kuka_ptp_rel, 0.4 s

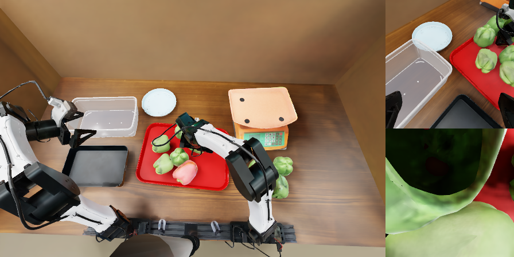R joints 37 118 81 -44 12 47, 348 -23 38, 24 -6 -97, -18 -98 1, 95. L joints 46 102 99 -90 53 94, 318 375 272, 54 -60 -59, -73 -69 3, 96. Camera -4 -12 845, 48 2 -88, 3 -100 0

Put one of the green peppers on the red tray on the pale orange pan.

R: PTP_REL {A1 0.05, A2 -0.15, A3 -0.30, A4 0.51, A5 0.10, A6 0.02}
R: GRIP(88.3)
L: GRIP(96.0)
